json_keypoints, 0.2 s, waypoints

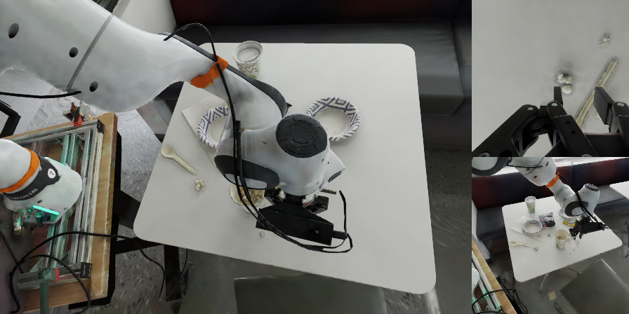R 644 -180 56, -1 -1 -100, -91 41 1, 39. Camera 587 -370 733, -8 47 -88, 97 -14 -17
{"arm": {"points": [645.3, -178.7, 176.4, 670.9, -191.8, 56.3, 617.3, -167.9, 56.6]}}

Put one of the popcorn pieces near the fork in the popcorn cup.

{"arm": {"points": [654.0, -181.3, 159.1, 679.9, -193.5, 38.9, 626.9, -169.6, 39.2]}}
